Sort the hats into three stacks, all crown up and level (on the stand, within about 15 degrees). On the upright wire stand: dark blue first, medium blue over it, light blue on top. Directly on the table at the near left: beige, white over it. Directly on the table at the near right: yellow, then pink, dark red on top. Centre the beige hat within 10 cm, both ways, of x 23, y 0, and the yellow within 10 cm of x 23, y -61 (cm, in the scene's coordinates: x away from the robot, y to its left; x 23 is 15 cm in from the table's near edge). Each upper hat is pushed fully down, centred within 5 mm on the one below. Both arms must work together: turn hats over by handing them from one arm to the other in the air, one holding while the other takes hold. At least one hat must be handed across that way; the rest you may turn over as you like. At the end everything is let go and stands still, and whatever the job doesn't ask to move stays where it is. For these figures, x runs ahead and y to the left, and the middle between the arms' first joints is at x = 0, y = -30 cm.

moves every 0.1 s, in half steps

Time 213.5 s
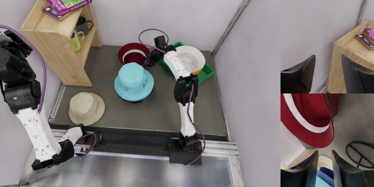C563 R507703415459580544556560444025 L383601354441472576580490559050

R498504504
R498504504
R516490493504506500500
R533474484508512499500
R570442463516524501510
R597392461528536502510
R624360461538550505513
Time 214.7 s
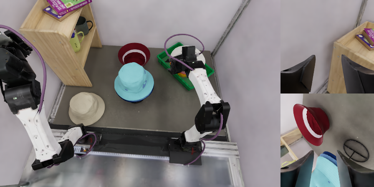C563 R546684394484571569526570434043 L383601354441472576580490559050

R674506472501586512500
R672506472501586512500
R638524494495568510500
R603546515489552509500
R561570536482532507500
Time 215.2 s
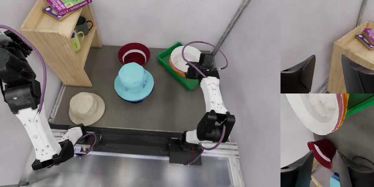C563 R574687389509573568492568427043 L383601354441472576580490559050

R536590550476520506500
R524580550480514503500
R524552550488512501500
R523526548496510498500
R523516548498510498500
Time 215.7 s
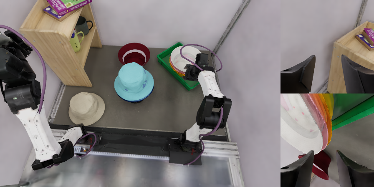C563 R575703394508583556488556418043 L383601354441472576580490559050

R521510539500510498500
R520504529500510496500
R518496521502510496500
R518492521504510496500
R517494519504508498500
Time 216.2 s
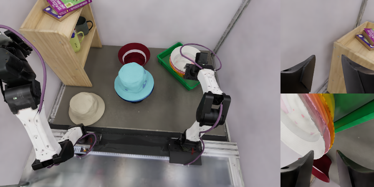C563 R576704396509583555488555418043 L383601354441472576580490559050

R515494519504508498500
R515494517504508498500
R511496513502506498500
R507498508
R504500504
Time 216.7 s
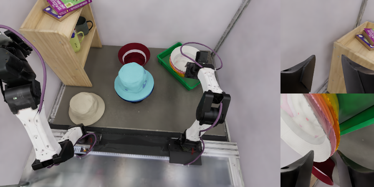C563 R578704399512583555485556419043 L383601354441472576580490559050

hold
hold
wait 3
R496500500
R496500500
R496500502500498500465
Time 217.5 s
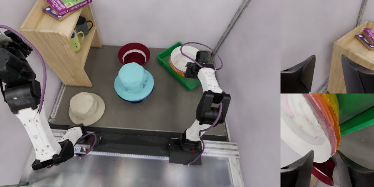C563 R578704399512583555485556419038 L383601354441472576580490559050

R496498502500498500465
R496498500500498500475
R496496500
R496496500
R496496500
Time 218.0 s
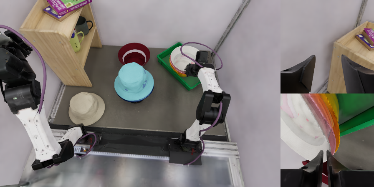C563 R578704399512583555485556419006 L383601354441472576580490559050

R496496500
R498504504
R500510506
R501516508
R501520512
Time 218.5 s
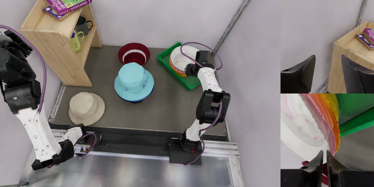C563 R578705399512583554485556418006 L383601354441472576580490559050

R501516514
R501514514
R501510512
R501506510
R501504508
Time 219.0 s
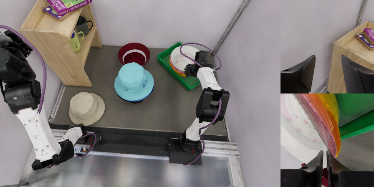C563 R578707401512583554485555418006 L383601354441472576580490559050

R498502506
R498502506
R498500504504500500494
R500502504504500500494
hold
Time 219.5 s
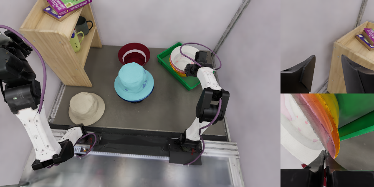C563 R578707401512583554485556418000 L383601354441472576580490559050

hold
hold
hold
hold
hold
